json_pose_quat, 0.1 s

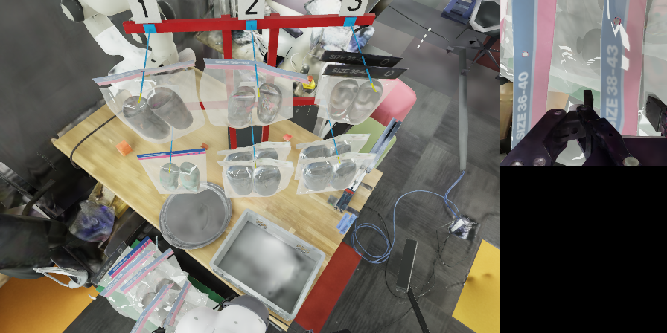R 328 444 -3, 61 30 -73, -34 -74 -58, 53. Camera 190 140 1439, 49 -12 -86, -22 -98 1
{"arm": {"position": [0.328, 0.444, -0.003], "rotation": [0.247, -0.892, 0.266, -0.270], "gripper": 0.053}}

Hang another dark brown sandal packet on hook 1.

{"arm": {"position": [0.329, 0.442, -0.004], "rotation": [0.247, -0.892, 0.266, -0.271], "gripper": 0.013}}
